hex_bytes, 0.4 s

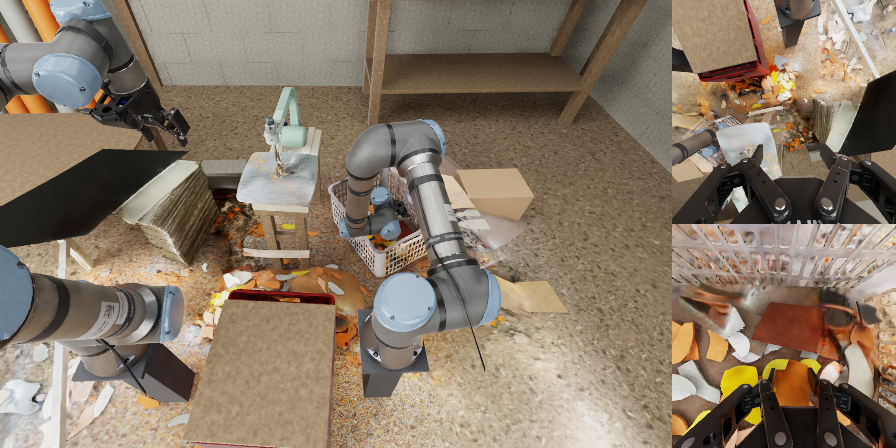R 235 1182 921, 22 97 14, 51 1 -86, 52. L -409 492 670, 4 98 17, -97 0 23, 88. Camera 738, 0 77 64, 100 0 0

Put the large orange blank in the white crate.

8128127C98008008002C3800800800800800800014
